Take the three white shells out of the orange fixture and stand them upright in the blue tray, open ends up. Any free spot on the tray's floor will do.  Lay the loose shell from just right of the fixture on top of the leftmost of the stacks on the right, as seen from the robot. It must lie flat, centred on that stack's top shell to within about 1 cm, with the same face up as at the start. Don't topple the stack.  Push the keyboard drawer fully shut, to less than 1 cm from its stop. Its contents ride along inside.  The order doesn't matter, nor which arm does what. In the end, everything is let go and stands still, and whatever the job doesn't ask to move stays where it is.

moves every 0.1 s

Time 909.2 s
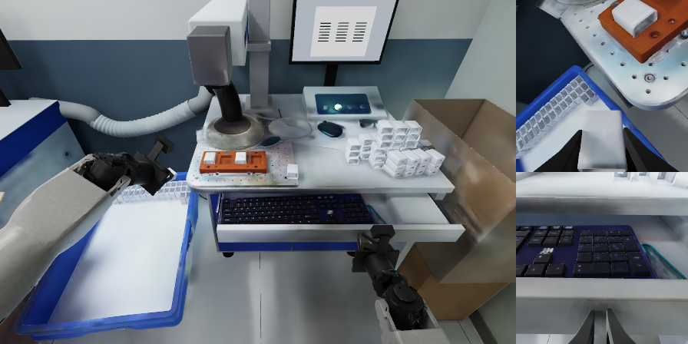C539 R573641357500525597600500500010e573651199 L437615390524566571576533444033e382599253 E500540

R500499515 L452527467483510516490e462449484
R500499516 L456526471485508514490e472459487
R500499516 L463522477489505512490e481471490
R500499515 L473518483492503509490
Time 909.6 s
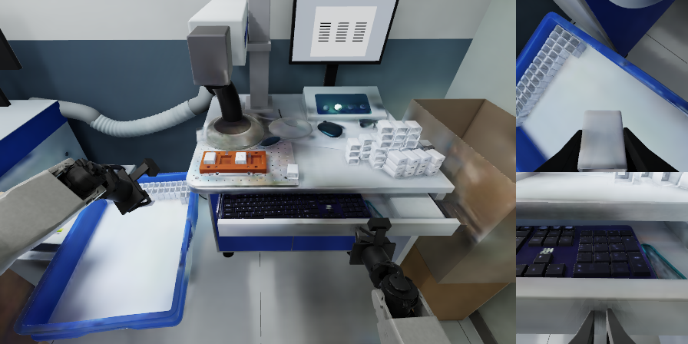C539 R573641363500525597600500500010e573651204 L422627379517582554564532430033e372586249 E500540

R500499515 L484521484492504507490
R500499515 L487524483491504507490
R500499516 L485524483491504507490
R500499516 L484523484492503507490
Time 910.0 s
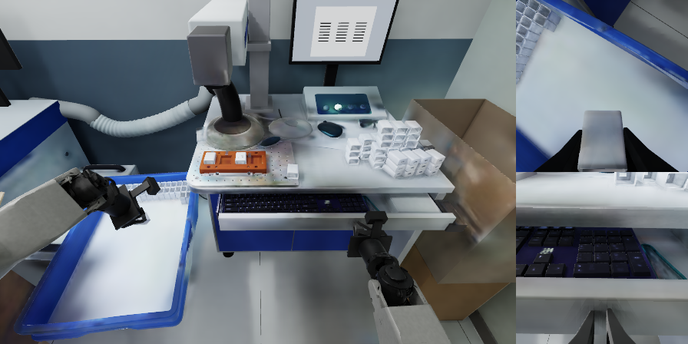C539 R573641368500525597600500500010e573651209 L418638370513590541556527422033e370583248 E500540

R500499515 L482522485493502507490
R500499513 L483524484492503507490
R501499512 L486526484492503507490
R500499511 L486525485492503506490
